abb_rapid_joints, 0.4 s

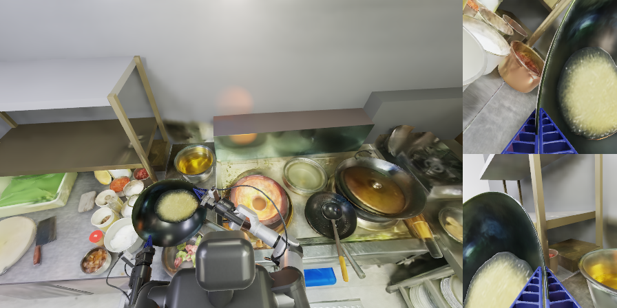R joints -50 -24 45 -84 -1 -5 -42, 528 142 297, 56 81 19, 83 -56 -7, 5. L joints 39 27 9 -122 18 -8 33, 335 390 161, 99 8 -7, 11 -72 69, 3. Camera -92 -43 1227, 68 -2 -73, -6 -100 -2
T_ROB_R: MoveAbsJ [-49.8,-24.3,44.8,-84.3,-0.6,-4.7,-42.2], vmax, fine, tool0;
T_ROB_R: g_MoveTo 5.0;
T_ROB_L: MoveAbsJ [39.2,27.1,9.0,-122.4,18.4,-7.9,33.2], vmax, fine, tool0;
T_ROB_L: g_MoveTo 3.3;

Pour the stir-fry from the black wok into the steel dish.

T_ROB_R: MoveAbsJ [-63.2,-34.3,58.7,-81.7,-14.7,5.2,-28.0], vmax, fine, tool0;
T_ROB_R: g_MoveTo 0.0;
T_ROB_L: MoveAbsJ [37.6,38.8,13.8,-136.4,27.4,23.7,24.4], vmax, fine, tool0;
T_ROB_L: g_MoveTo 0.0;
